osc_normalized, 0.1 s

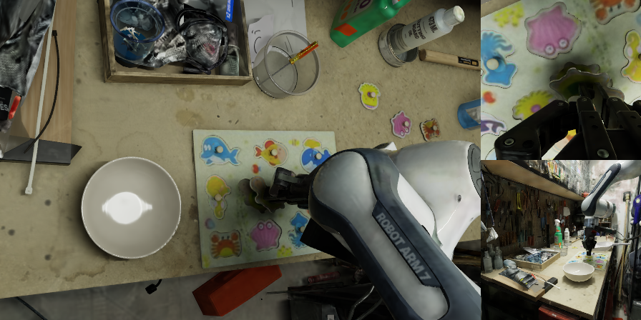R 486 -224 51, 1 15 -99, 37 92 15, 11. Camera 444 203 715, 13 -48 -87, -6 -88 48

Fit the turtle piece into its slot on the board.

[-0.003, -0.002, -0.010, 0.002, 0.003, 0.001, 1.00]
